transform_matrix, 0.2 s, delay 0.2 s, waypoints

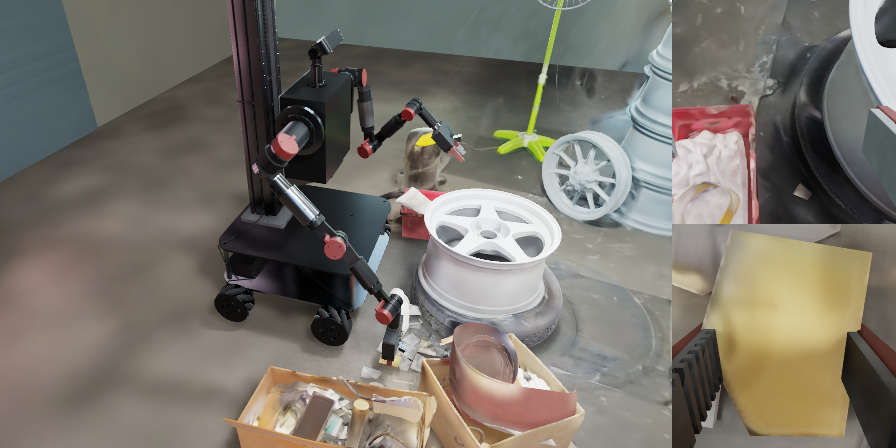R 437 -352 33, 0 6 -100, 0 -100 -6, 42. L 542 398 503, 73 0 -68, 2 -100 1, 70. Base. Camera 629 -1595 1467, -25 79 -56, 95 31 0
right matrix: 1.000 0.002 -0.001 0.437 0.002 -0.998 0.062 -0.352 -0.001 -0.062 -0.998 0.033; gripper: 0.042
left matrix: 0.684 0.018 0.729 0.542 0.023 -1.000 0.004 0.398 0.729 0.014 -0.685 0.503; gripper: 0.070
base: 0.000 0.000 0.000

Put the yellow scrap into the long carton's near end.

right matrix: 0.996 -0.086 -0.032 0.400 -0.076 -0.967 0.241 -0.385 -0.052 -0.238 -0.970 0.064; gripper: 0.029
left matrix: 0.685 0.024 0.729 0.542 0.028 -1.000 0.006 0.397 0.728 0.016 -0.685 0.503
base: -0.001 -0.001 0.000
